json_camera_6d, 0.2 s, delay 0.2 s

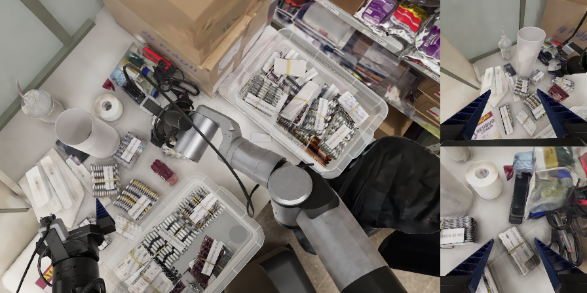R -166 -84 1109, -48 -21 85, 57 -82 11, 91. L -333 146 885, -29 -68 68, 94 -34 6, 103. Camera 1105, 0 -14 -99
{"right": {"position": [-0.166, -0.084, 1.109], "rotation": [-0.673, -0.536, -0.510, 0.566, -0.817, 0.113], "gripper": 0.091}, "left": {"position": [-0.333, 0.146, 0.885], "rotation": [-0.188, -0.654, -0.733, 0.940, -0.337, 0.060], "gripper": 0.103}}

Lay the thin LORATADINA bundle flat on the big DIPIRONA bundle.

{"right": {"position": [-0.163, -0.082, 1.114], "rotation": [-0.672, -0.545, -0.502, 0.573, -0.811, 0.114], "gripper": 0.049}, "left": {"position": [-0.333, 0.146, 0.885], "rotation": [-0.188, -0.654, -0.733, 0.940, -0.337, 0.060], "gripper": 0.103}}
